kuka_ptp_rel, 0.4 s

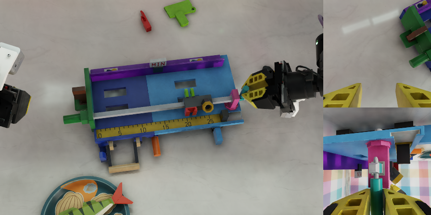R joints -9 114 78 -57 -59 86, 372 -220 104, 11 85 -51, -99 12 -2, 11. L joints -7 76 66 -50 7 11, 326 245 180, 47 -17 -86, -34 -94 0, 35. Camera 3 2 859, 40 -5 -91, -3 -100 4

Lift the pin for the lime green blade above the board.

R: PTP_REL {A1 0.02, A2 0.30, A3 0.46, A4 -0.56, A5 0.63, A6 -0.19}
R: GRIP(26.3)
L: GRIP(36.0)
